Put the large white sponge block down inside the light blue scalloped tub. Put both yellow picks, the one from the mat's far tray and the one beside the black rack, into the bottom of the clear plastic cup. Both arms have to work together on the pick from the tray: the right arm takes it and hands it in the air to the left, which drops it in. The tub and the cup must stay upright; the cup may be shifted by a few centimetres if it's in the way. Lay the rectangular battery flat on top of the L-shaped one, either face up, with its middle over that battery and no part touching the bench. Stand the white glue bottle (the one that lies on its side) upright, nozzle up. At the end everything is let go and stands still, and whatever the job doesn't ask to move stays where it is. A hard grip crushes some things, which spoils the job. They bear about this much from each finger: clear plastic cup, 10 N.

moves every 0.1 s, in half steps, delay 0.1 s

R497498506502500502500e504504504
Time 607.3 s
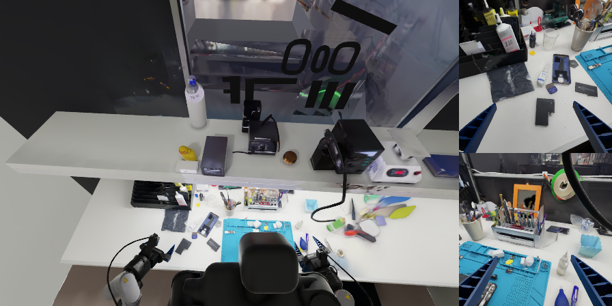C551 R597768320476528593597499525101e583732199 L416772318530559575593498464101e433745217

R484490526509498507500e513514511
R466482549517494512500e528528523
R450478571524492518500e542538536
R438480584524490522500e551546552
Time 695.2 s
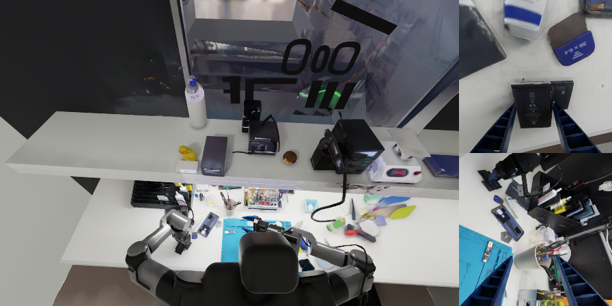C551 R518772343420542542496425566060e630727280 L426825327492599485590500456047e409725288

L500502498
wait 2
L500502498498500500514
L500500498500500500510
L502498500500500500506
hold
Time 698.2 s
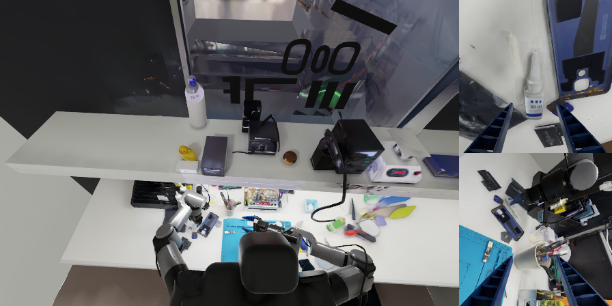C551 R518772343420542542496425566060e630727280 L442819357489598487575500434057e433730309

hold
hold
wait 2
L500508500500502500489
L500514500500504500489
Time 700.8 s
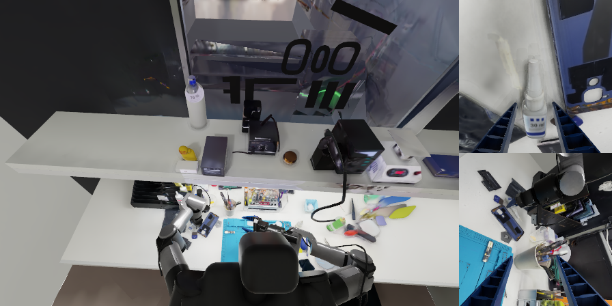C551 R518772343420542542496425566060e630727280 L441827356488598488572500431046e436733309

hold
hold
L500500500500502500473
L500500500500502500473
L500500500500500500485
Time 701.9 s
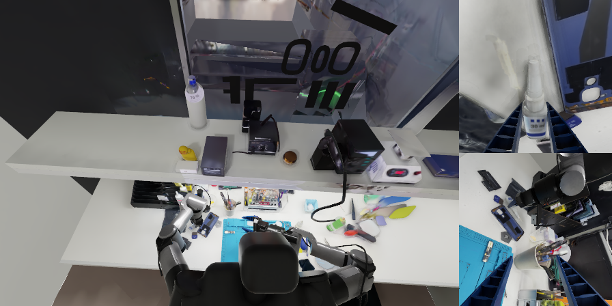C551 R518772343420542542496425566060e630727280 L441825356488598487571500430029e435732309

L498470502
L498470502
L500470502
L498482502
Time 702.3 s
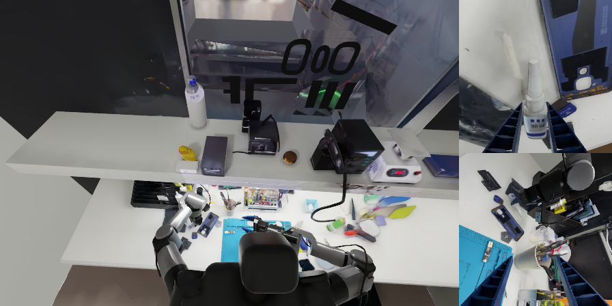C551 R518772343420542542496425566060e630727280 L441819356487598487571500430029e432730308

L498492502
hold
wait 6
L502500500511496493490
L502498502523492486490
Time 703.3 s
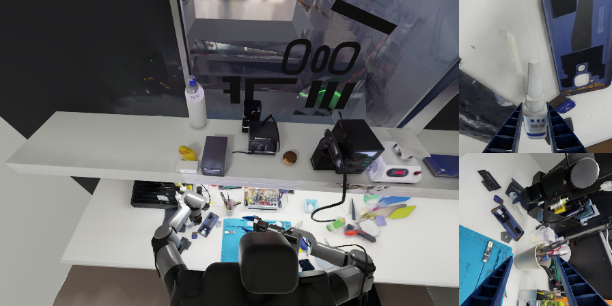C551 R518772343420542542496425566060e630727280 L442818357490599491572501431029e428730306

L496500496527490483490
L497502494529490483490
L497502494531492483490
L497500494531492483490
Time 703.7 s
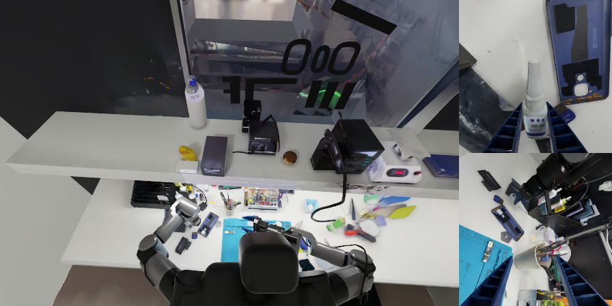C551 R518772343420542542496425566060e630727280 L442817357503599513577506437029e416730293

L497500494528490481490
L497502494528490481490
L495502494531490483490
L497500494531490483490
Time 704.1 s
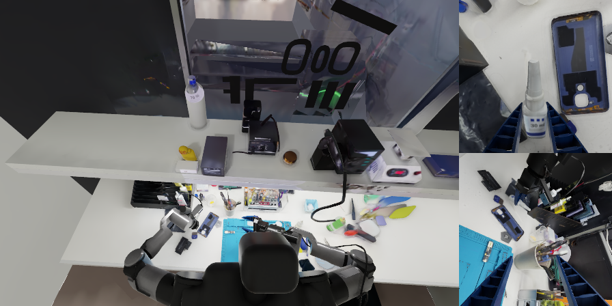C551 R518772343420542542496425566060e630727280 L442816358514592536583509444029e407730279

L497500494528490481490
L497502494528490481490
L495502492529488483490
L497502492529488483490
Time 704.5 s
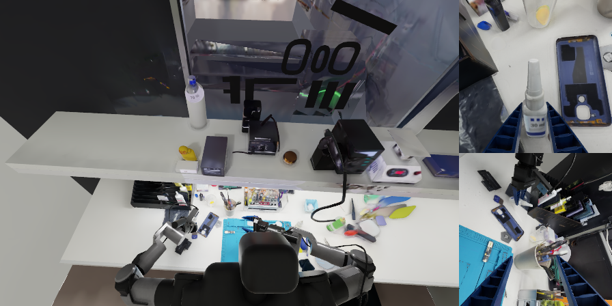C551 R518772343420542542496425566060e630727280 L442815359522579557588510453029e405731265

L501502494530490481490
L501502494530490479490
L497504492528488481490
L497502494528488481490
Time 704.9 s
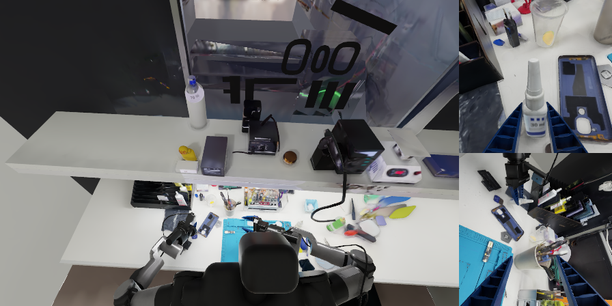C551 R518772343420542542496425566060e630727280 L443814359527560575592508461029e407737253

L497502494528490481490
L497504494529490483490
L501506492529490483490
L503504492528490481490
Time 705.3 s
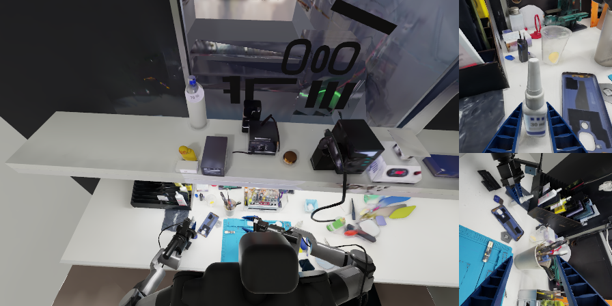C551 R518772343420542542496425566060e630727280 L442812360527537589595503469029e413743248

L501504494528490481490
L504502496529490483490
L504504498515496491490
L506506497
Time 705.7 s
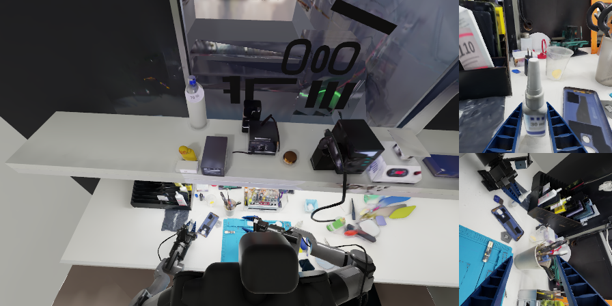C551 R518772343420542542496425566060e630727280 L442812359525518595597497475029e418748248

hold
hold
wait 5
L500504500
L500508500
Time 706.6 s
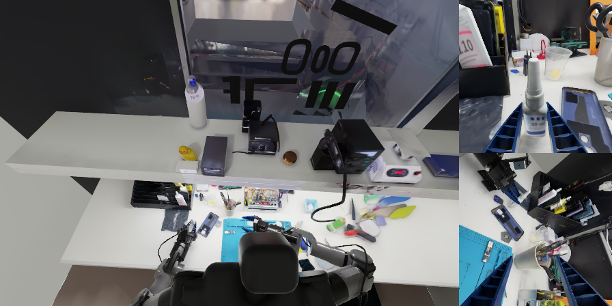C551 R518772343420542542496425566060e630727280 L442812359525518595597498475029e418749248

L500510500
L502508500
L500508502
L500506502
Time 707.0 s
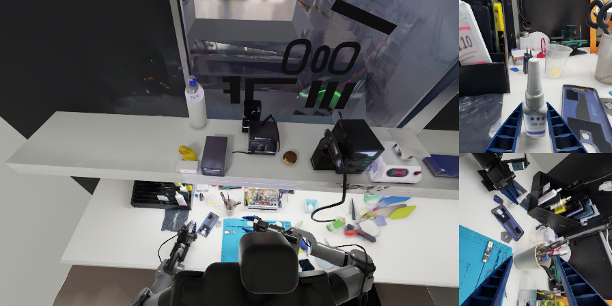C551 R518772343420542542496425566060e630727280 L442814359525518595597498475029e419750249

L502506502
L502508500
L502508500
L502508502
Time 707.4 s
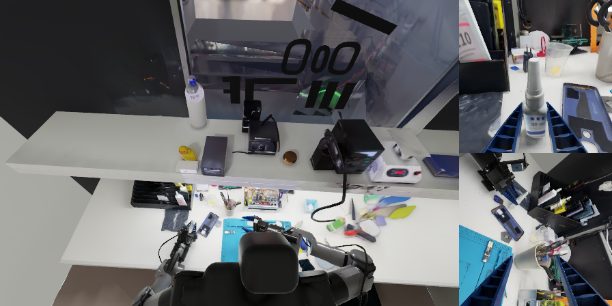C551 R518772343420542542496425566060e630727280 L442816359525518595597498475029e420750250

L502506502
L500506500
L500506500
L502504502
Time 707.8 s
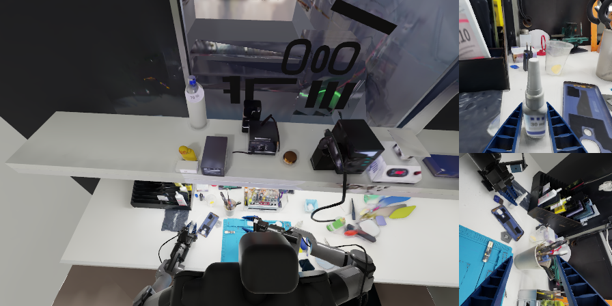C551 R518772343420542542496425566060e630727280 L442817359525518595597498475029e420751251

hold
hold
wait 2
L500502500500500500530
L500500500500500500530
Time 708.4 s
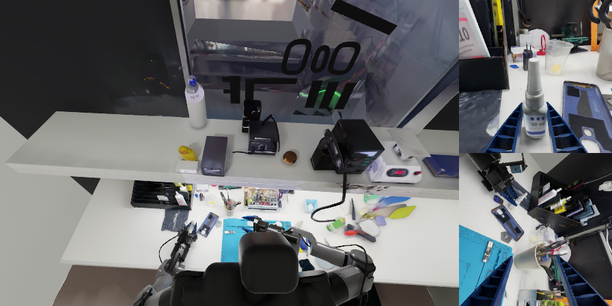C551 R518772343420542542496425566060e630727280 L442817359525518595597498475037e420751251

L500500500500500500520
hold
hold
hold
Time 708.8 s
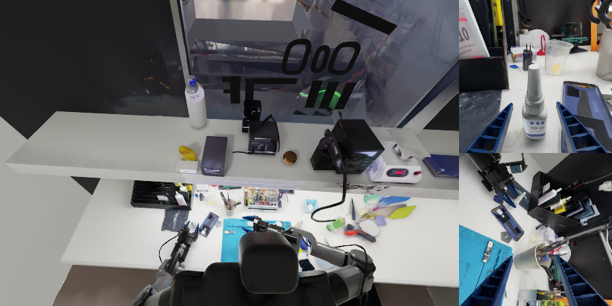C551 R518772343420542542496425566060e630727280 L442817359525518595597498475057e420751251

hold
L497498490
L494494482
L492492481
L490490483
L493492485
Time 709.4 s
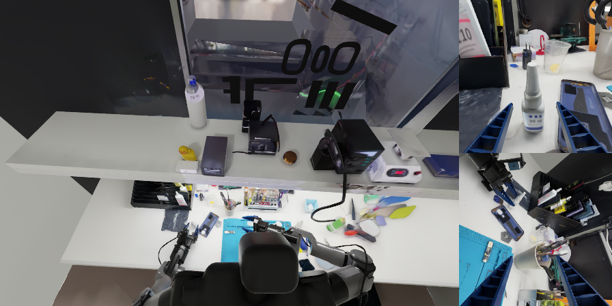C551 R518772343420542542496425566060e630727280 L442816355526518595597497475057e419750248

L493494485
L493494489
L493486489
L493478485
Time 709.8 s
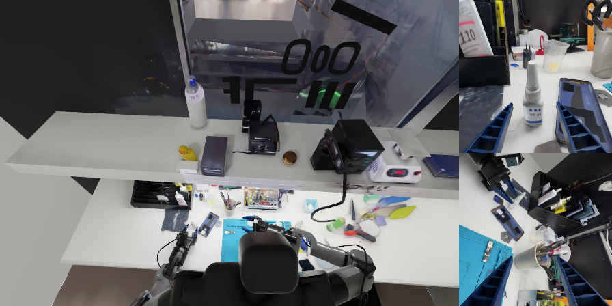C551 R518772343420542542496425566060e630727280 L441814353526518595597497475057e418748245

L490476483
L490478481
L493484489
L495494494
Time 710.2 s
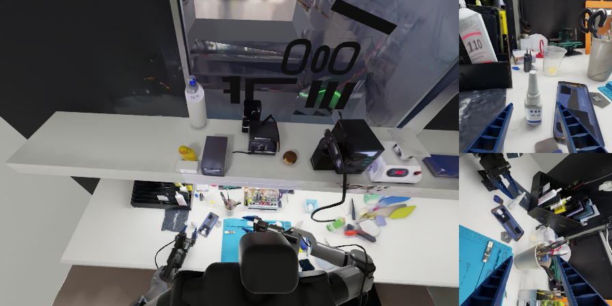C551 R518772343420542542496425566060e630727280 L440810350525518595597497475057e416745242

L496498500
hold
hold
hold
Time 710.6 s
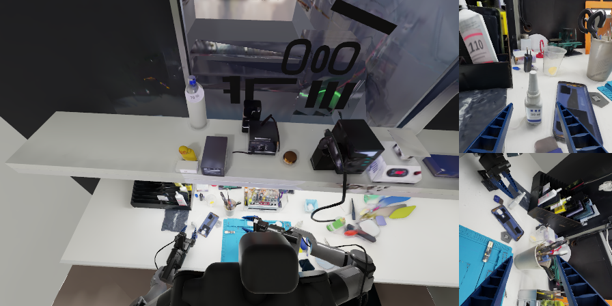C551 R518772343420542542496425566060e630727280 L440810350525518595597497475057e416745241

hold
hold
hold
hold
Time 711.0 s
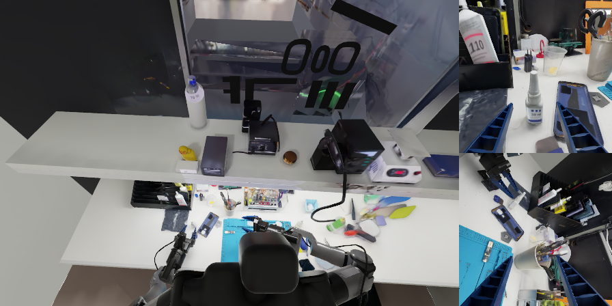C551 R518772343420542542496425566060e630727280 L440810350525518595597497475057e416745241

hold
hold
hold
hold
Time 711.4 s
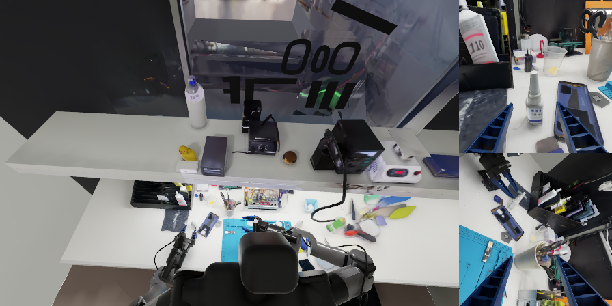C551 R518772343420542542496425566060e630727280 L440810350525518595597497475057e416745241

hold
hold
hold
hold
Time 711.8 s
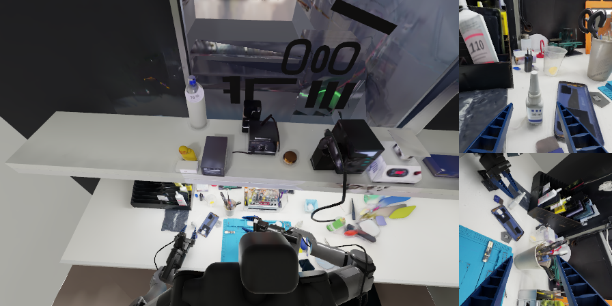C551 R518772343420542542496425566060e630727280 L440810350525518595597498475057e416745241

done
